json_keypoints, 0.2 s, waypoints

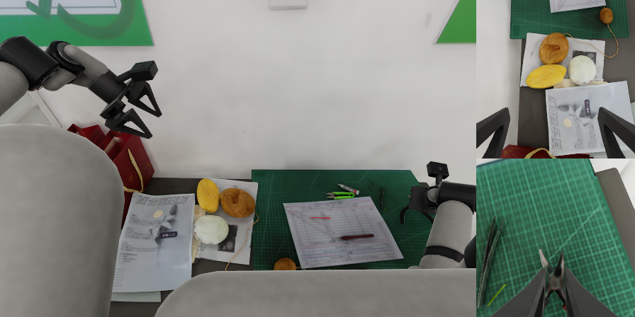R 482 -488 52, 57 -18 -80, -31 -95 0, 17. L 503 262 352, -2 -57 -82, -100 3 0, 79. Base. Camera 62 58 678, 70 1 -71, 0 -100 -2
{"right": {"points": [413.9, -465.4, 148.8, 487.7, -470.1, 52.5, 476.3, -505.0, 52.4]}, "left": {"points": [505.8, 330.5, 449.7, 454.0, 263.2, 351.5, 553.0, 259.9, 351.5]}, "base": [0.0, 0.0, 0.000]}

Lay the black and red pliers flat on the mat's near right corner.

{"right": {"points": [383.3, -477.1, 147.0, 454.2, -484.5, 49.2, 445.0, -514.7, 49.8]}, "left": {"points": [506.0, 330.6, 449.4, 454.5, 263.2, 351.3, 552.7, 259.9, 351.3]}}
